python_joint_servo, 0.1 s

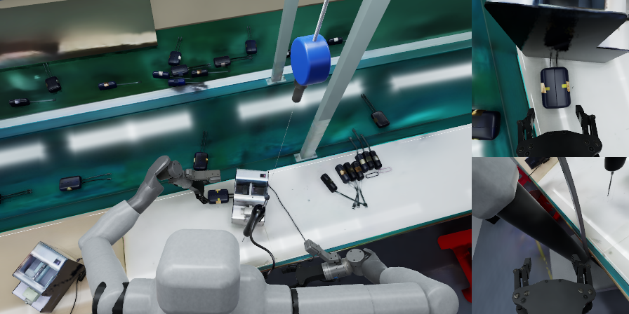R joints -56 96 -10 -100 61 -24 62, 103 -243 92, -20 90 -39, 83 -5 -55, 72. L joints -41 33 50 -89 5 43 -69, 434 63 63, 5 -48 -88, -99 -11 0, 72. Camera -35 -43 1296, 46 0 -89, 4 -100 2
right.servo_j([-0.980, 1.675, -0.173, -1.749, 1.071, -0.424, 1.087])
right.gripper.move(0.072)
left.servo_j([-0.713, 0.569, 0.875, -1.552, 0.089, 0.751, -1.210])
left.gripper.move(0.072)

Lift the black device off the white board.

right.servo_j([-0.903, 1.767, -0.370, -1.796, 1.123, -0.559, 0.958])
left.servo_j([-0.699, 0.549, 0.886, -1.532, 0.094, 0.741, -1.187])
